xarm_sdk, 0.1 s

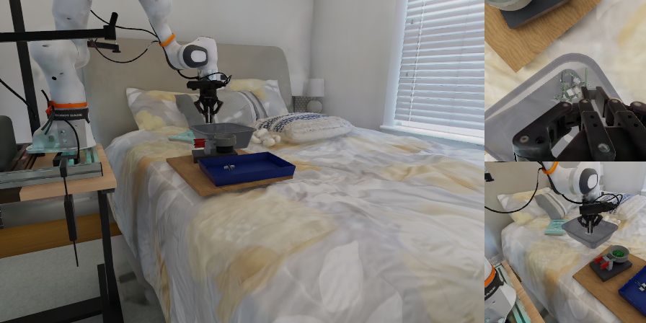R 539 67 162, 1 0 -100, -83 56 -1, 15. Camera 164 -1309 344, 35 90 -25, 93 -36 0
arm.set_servo_cartesian([538.6, 66.8, 161.6, -179.6, 0.1, -123.8])
arm.set_gripper_position(149)

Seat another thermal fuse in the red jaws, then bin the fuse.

arm.set_servo_cartesian([575.5, 93.1, 151.1, -180.1, 0.2, -128.4])
arm.set_gripper_position(276)
